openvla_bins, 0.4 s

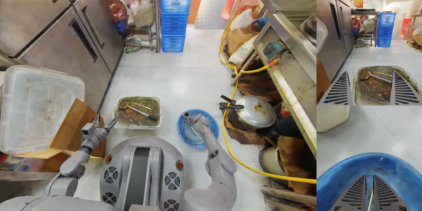R 273 155 1118, -8 15 99, 66 -73 16, 19. L -332 74 755, 11 -60 79, 99 6 -9, 119. Camera 1208, -4 -49 -87

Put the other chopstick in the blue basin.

71 84 99 124 103 122 42 128 128 128 128 128 128 252
